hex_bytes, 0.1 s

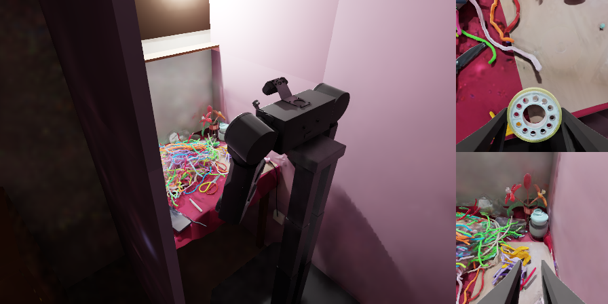R 114 704 1322, -58 42 70, 77 0 64, 22. L 76 890 1109, -22 89 40, 90 3 43, 58. Camera 944, 0 56 83, 100 0 0

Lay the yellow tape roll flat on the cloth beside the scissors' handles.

800800800800800800C7A8017F38048008008008D4
